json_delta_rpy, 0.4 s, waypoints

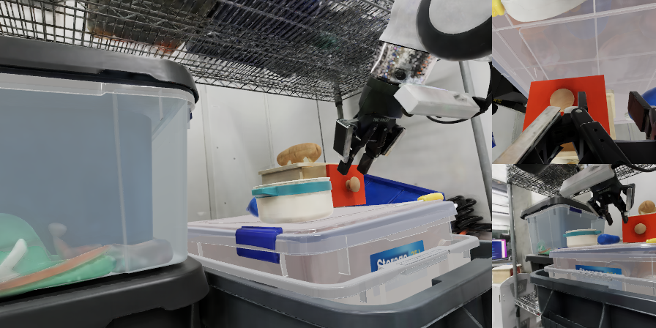R 652 -103 334, 66 -3 -75, 7 100 2, 46. Camera 267 334 291, 87 -47 13, -46 -88 -9

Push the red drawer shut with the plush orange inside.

{"arm": {"position": {"x": 30.2, "y": -49.9, "z": -10.0}, "rotation": {"roll": -1.3, "pitch": -5.1, "yaw": 9.1}}}
